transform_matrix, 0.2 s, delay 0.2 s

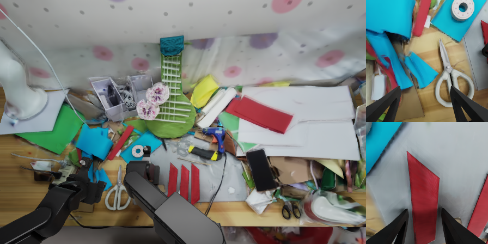R 527 37 13, 0 -7 -100, -2 -100 7, 47. L 498 218 100, 40 -9 -91, -24 -97 0, 69. Camera 384 -88 836, 43 -1 -90, 0 -100 1
right matrix: 1.000 -0.020 0.003 0.527 -0.020 -0.997 -0.069 0.037 0.004 0.068 -0.998 0.013; gripper: 0.047
left matrix: 0.886 -0.237 0.398 0.498 -0.217 -0.972 -0.094 0.218 0.409 -0.003 -0.912 0.100; gripper: 0.069

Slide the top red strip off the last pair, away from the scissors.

right matrix: 1.000 -0.017 0.002 0.526 -0.017 -0.997 -0.072 0.037 0.003 0.072 -0.997 0.012; gripper: 0.026
left matrix: 0.886 -0.237 0.398 0.497 -0.217 -0.972 -0.094 0.218 0.409 -0.003 -0.912 0.100; gripper: 0.070
